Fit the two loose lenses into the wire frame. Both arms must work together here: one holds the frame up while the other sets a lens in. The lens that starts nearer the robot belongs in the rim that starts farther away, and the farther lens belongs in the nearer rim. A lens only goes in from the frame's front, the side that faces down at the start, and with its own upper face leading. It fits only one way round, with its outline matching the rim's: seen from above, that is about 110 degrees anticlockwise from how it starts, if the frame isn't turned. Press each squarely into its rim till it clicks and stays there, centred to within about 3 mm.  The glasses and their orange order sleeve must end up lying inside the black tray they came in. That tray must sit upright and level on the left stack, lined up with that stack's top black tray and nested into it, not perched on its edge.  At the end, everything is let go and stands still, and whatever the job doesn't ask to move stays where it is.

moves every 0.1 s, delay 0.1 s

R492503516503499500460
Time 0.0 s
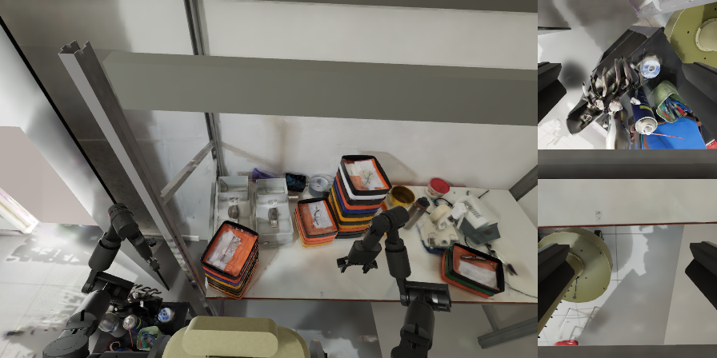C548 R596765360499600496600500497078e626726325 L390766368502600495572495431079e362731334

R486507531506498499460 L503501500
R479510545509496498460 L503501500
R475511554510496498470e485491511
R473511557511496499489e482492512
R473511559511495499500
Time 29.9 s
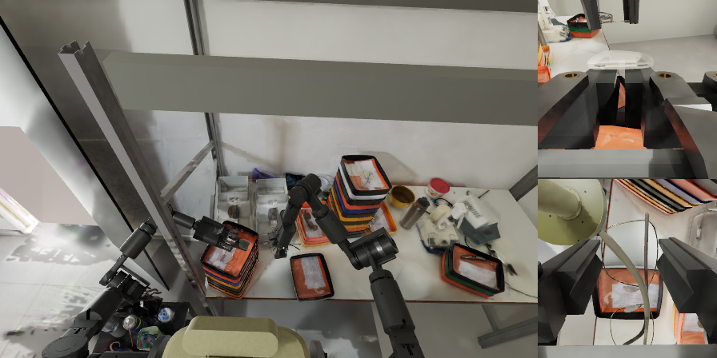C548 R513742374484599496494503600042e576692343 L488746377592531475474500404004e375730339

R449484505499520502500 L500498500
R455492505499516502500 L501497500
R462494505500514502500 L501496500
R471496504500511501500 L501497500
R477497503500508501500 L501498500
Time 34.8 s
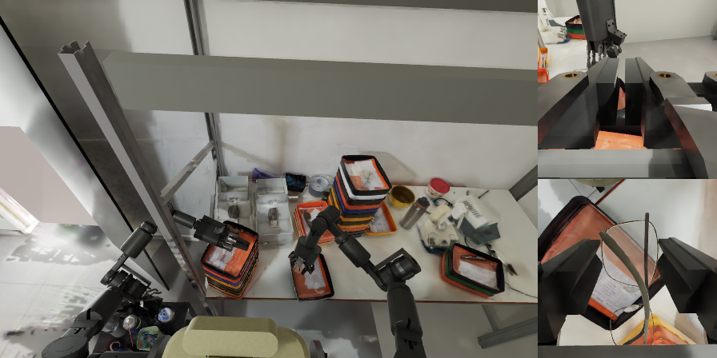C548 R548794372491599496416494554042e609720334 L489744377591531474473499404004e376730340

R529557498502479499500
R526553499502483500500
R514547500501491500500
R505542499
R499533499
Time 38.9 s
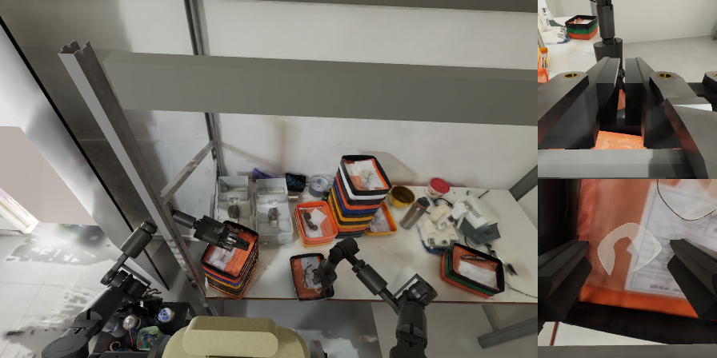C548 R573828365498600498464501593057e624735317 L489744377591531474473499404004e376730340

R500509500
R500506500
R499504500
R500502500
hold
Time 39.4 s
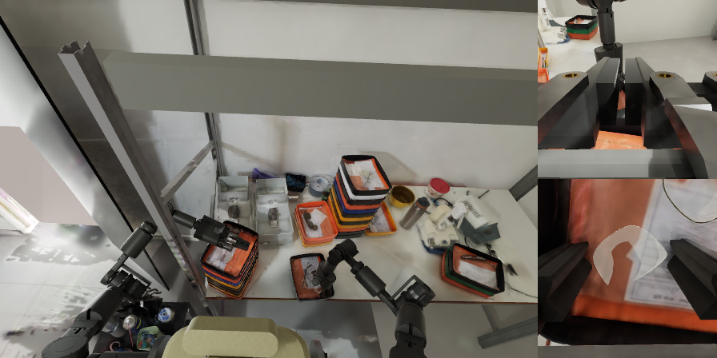C548 R573831365498600498464501593057e623737317 L489744377591531474473499404004e376730340

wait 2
R500500500500500500494
R500501500500500500494
R500501500500500500494
R500500499500500500489
R500500499500500500494
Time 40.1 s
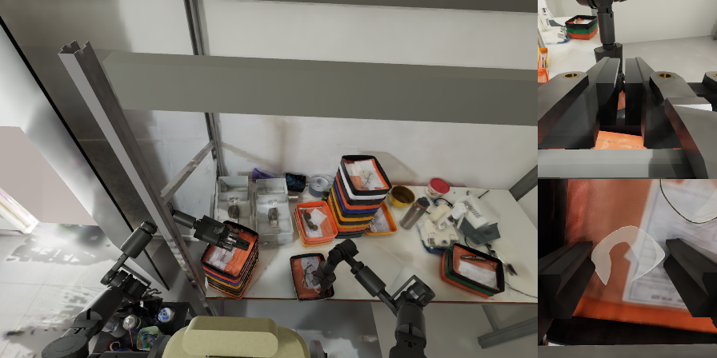C548 R573831366497600499464500593051e623737317 L489744377591531474473499404004e376730340

R500501500500500500489
R501502498500500499491
R500500499500500500494
R501500499500500500492
R501501499500500500504
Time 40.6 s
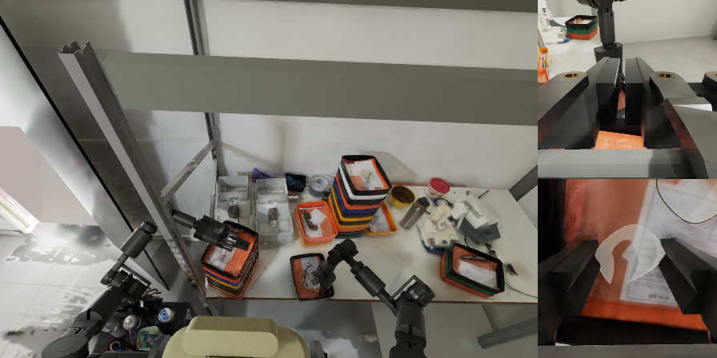C548 R573830366498600499464500593045e623737317 L489744377591531474473499404004e376730340

hold
hold
hold
R500500499
hold
R500500500
hold
R500499500
R501498500
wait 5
R500499500
R500498500
R500487500
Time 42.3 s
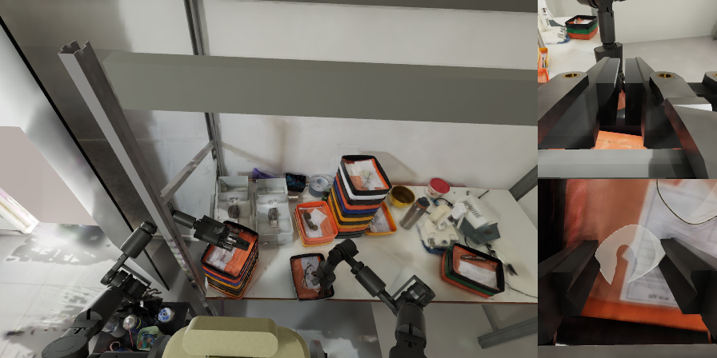C548 R573829365497600499464500593045e624735318 L489744377591531474473499404004e376730340

R500476500
R496459501500504500500
R493446501500508499500
R480441503498522498500
R469440504496536498500
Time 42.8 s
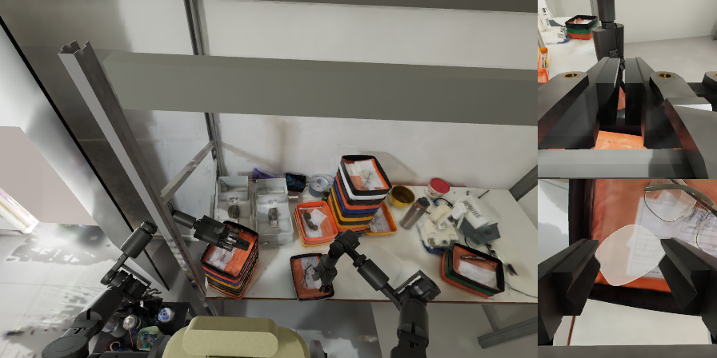C548 R570809365499600497482503598045e621730323 L489744377591531474473499404004e376730340

R460440505496540498500
R459442504496542498500
R457443504496543499500
R458442504495543499500
R458442504495543500500
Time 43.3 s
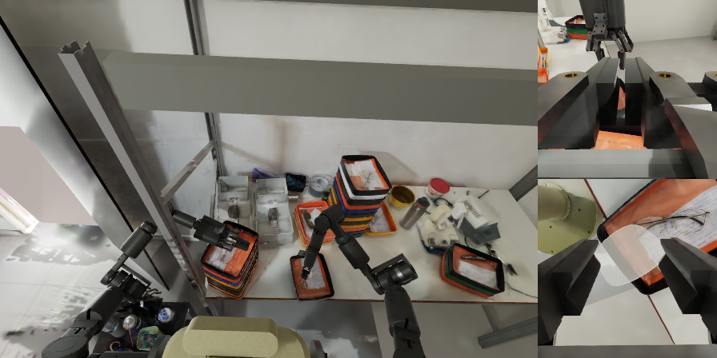C548 R549778368496599489560511579045e601720335 L489744377591531474473499404004e376730340

R458442504496543501500
R458442504496543502500
R458442504495543503500
R457444504495543503500
R456446504496543503500
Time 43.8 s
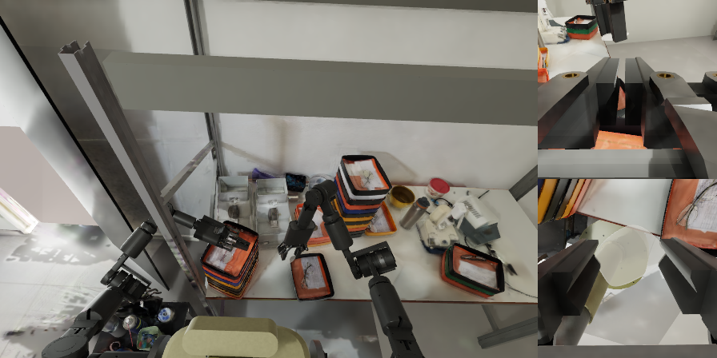C548 R527748371483598489598518506045e580707341 L489744377591531474473499404004e376730340

R452455505497542504500
R448463506498542505500
R448475506499537505500
R449484506500532504500
R456493505500527503500
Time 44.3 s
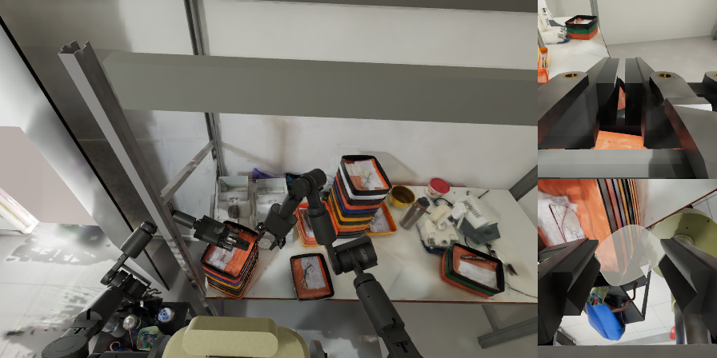C548 R501731375471596502574523437045e563698340 L489744377591531474473499404004e376730340

R462498504500522503500e484494494
R477508503500511501500e497499498
R490515503
R496511501
R499503500
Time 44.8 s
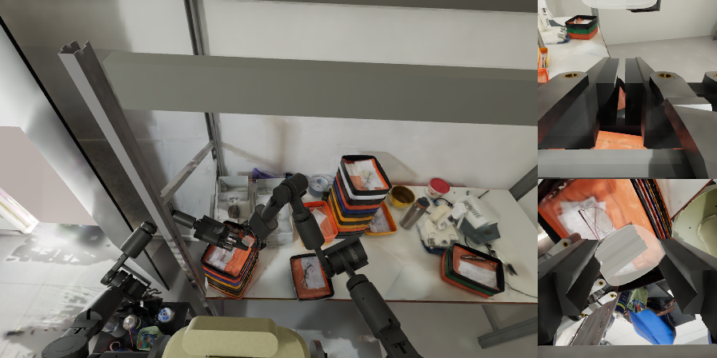C548 R490734377470595508559525423045e557698338 L489744377591531474473499404004e376730340

hold
hold
R498505500500501500506
R497510500
R497510501
R497509501
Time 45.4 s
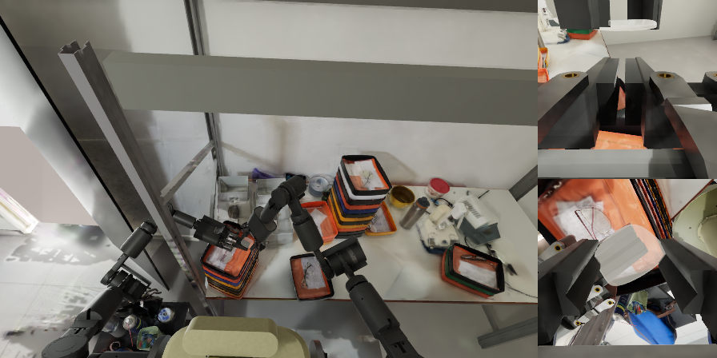C548 R489737377470595508559525423045e557700338 L489744377591531474473499404004e376730340

R497508500e509501503
R498507500e511499504
R500504502
R499502501
R499501500500500500514
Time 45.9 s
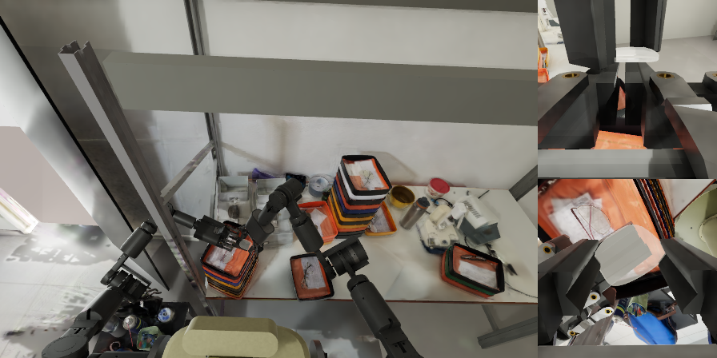C548 R488740377470595508559525424045e559701338 L489744377591531474473499404004e376730340

R500501500500500500513
R500500500500500501510
hold
hold
hold
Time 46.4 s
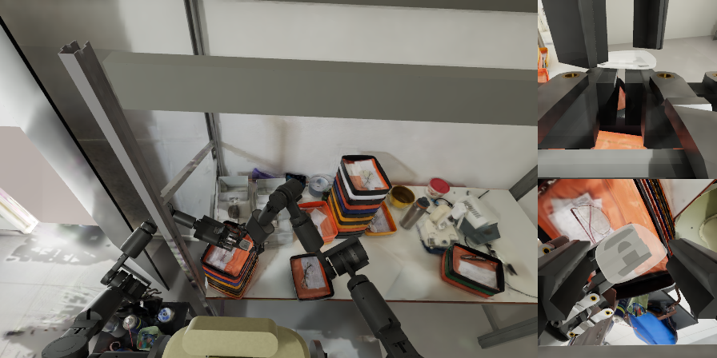C548 R488741377470595508559525424056e560701339 L489744377591531474473499404004e376730340

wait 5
R508488499
R515477498500499499500
R535486495500495497500
R553500492500492496500
R563512494499491496500
R564517495499490496500e548517507
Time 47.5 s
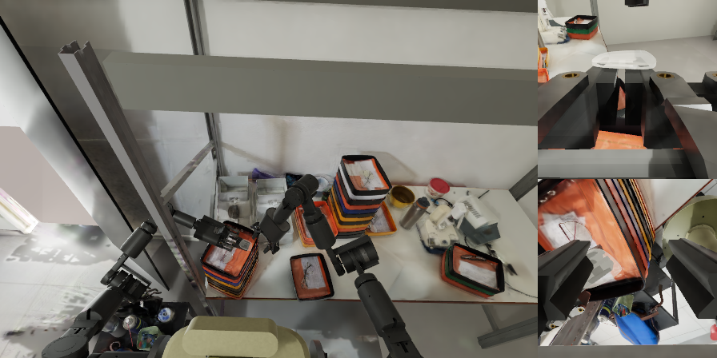C548 R508737374473596505568522430056e571703341 L489744377591531474473499404004e376730340

R555533503500490495496e545521502
R545547510501490495500
R539554513500491495500
R537555514500491495500
R537555515500491495500
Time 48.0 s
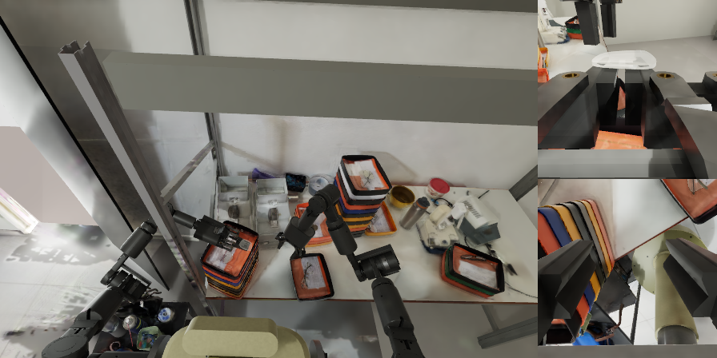C548 R532759378481598501582516445052e590714340 L489744377591531474473499404004e376730340

R537555515501491495500
R537555515501491495500
R537555514500490495500
R536554514500491496500
R535553514501491496500
